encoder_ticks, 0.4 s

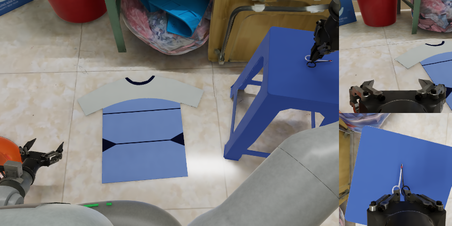R joints 65 46 -143 50 -129 -25 68, 518 -594 459, 0 0 -100, -100 -4 0, 8. L joints 83 -74 -23 -93 -11 12 0, 435 214 138, 82 -13 -56, -17 -99 -2, 97. Camera 24 -187 1167, 44 -2 -90, -4 -100 0
2788,2567,424,2616,576,1760,2819,8,2992,1206,1788,986,1922,2185,2049,97

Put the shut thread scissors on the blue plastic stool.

2785,2567,424,2615,573,1760,2817,0,2992,1206,1788,986,1922,2185,2049,97
